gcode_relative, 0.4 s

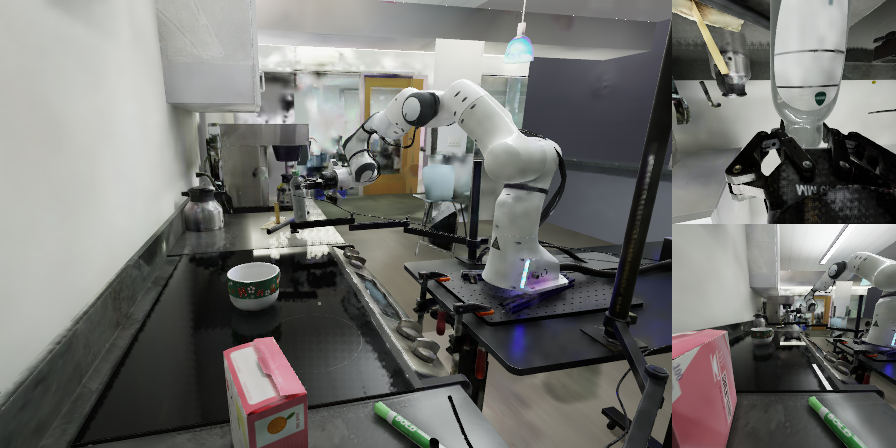R 531 -605 201, 98 16 -10, -16 99 2, 57. Camera 669 810 418, -20 -95 -25, -98 21 0

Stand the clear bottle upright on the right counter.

G91 G1 X0.4 Y0.0 Z-19.4 A-0.1 B0.0 C0.1 S16.9
